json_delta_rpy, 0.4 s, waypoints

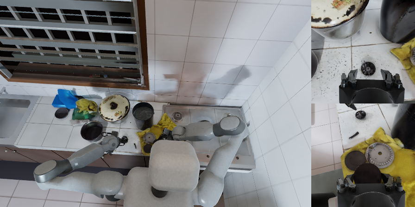R 376 28 50, 6 47 -88, 98 -21 -4, 74. L 394 302 65, 50 -5 -87, -9 -100 0, 66. Camera -112 8 1351, 55 4 -83, 6 -100 0

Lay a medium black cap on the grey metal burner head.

{"right": {"position": {"x": 25.3, "y": -11.7, "z": 11.2}, "rotation": {"roll": -0.3, "pitch": -0.4, "yaw": 0.5}, "grip": 0.37}, "left": {"position": {"x": -5.2, "y": -17.6, "z": 0.6}, "rotation": {"roll": 0.0, "pitch": -0.5, "yaw": -2.0}, "grip": 0.75}}
